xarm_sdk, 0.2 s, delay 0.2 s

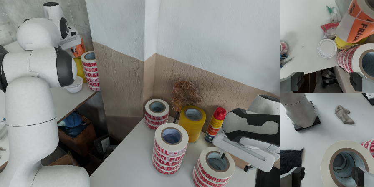R 306 -266 219, -27 10 -96, 37 93 0, 77. L 669 652 359, 15 12 -98, 82 -56 6, 75. Camera -126 -6 873, 73 19 -66, 26 -97 0
right.set_servo_cartesian([305.8, -265.6, 219.1, -179.7, -16.8, 158.2])
right.set_gripper_position(837)
left.set_servo_cartesian([668.8, 652.3, 358.8, 176.6, -10.6, 56.2])
left.set_gripper_position(816)

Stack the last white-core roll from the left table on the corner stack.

right.set_servo_cartesian([305.8, -265.5, 219.1, -179.8, -16.8, 158.2])
right.set_gripper_position(850)
left.set_servo_cartesian([741.2, 615.9, 321.7, 175.3, -8.3, 55.6])
left.set_gripper_position(846)
